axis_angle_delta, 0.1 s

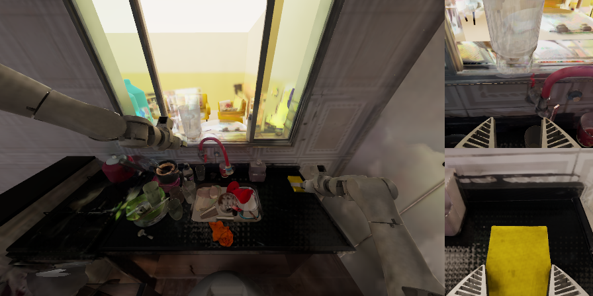R 566 -434 147, 67 -2 -74, -3 -100 0, 68. L 640 254 384, 78 -4 -62, -5 -100 1, 49. Base. Camera 60 26 743, 84 0 -55, 0 -100 0

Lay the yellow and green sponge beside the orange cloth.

right position: 0.0 0.2 0.0; rotation: 0.56 -0.07 0.83 0.2; gripper: 6.4
left position: 0.0 0.0 0.0; rotation: -0.12 -0.60 -0.79 0.1; gripper: 5.0
